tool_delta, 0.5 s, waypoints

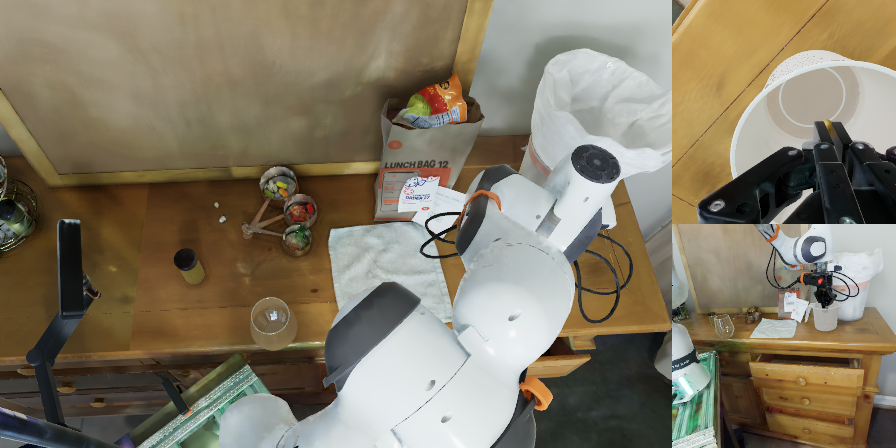R 376 998 456, 4 99 9, -73 -4 68, 7. Camera 1871, 0 89 45, 100 0 0

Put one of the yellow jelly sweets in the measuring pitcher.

R499499519503500500494
